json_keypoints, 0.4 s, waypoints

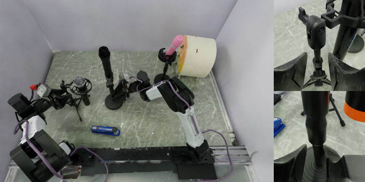R 312 116 81, -28 96 -1, 96 28 -3, 31. L 278 334 177, 77 -64 -6, -64 -77 -1, 39. Camera -124 6 855, 52 -3 -85, -2 -100 2
{"right": {"points": [346.2, 0.5, 82.6, 288.2, 108.6, 82.0, 336.7, 122.8, 80.6]}, "left": {"points": [186.1, 410.2, 184.2, 259.4, 311.0, 176.4, 297.2, 356.6, 176.7]}}

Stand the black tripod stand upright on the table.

{"right": {"points": [346.0, 0.5, 82.6, 288.2, 108.7, 82.0, 336.7, 122.7, 80.6]}, "left": {"points": [184.0, 407.1, 183.3, 261.2, 311.2, 171.7, 296.9, 358.7, 169.7]}}
